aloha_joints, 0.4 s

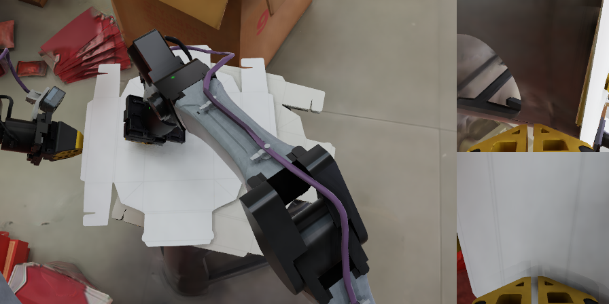R joints 41 148 123 -43 -27 38, 383 199 10, -6 55 -83, 11 -82 -56, 0. L joints 32 149 100 -74 51 39, 368 308 -28, 12 -84 -52, 9 -52 85, 0. Camera 118 7 700, 34 4 -94, 10 -99 0
[0.557, 2.597, 1.737, -1.287, 0.893, 0.680, 0.00, 0.711, 2.591, 2.141, -0.757, -0.478, 0.670, 0.00]

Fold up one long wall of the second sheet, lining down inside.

[0.511, 2.559, 1.675, -1.224, 0.912, 0.629, 0.00, 0.713, 2.609, 2.148, -0.763, -0.467, 0.666, 0.00]
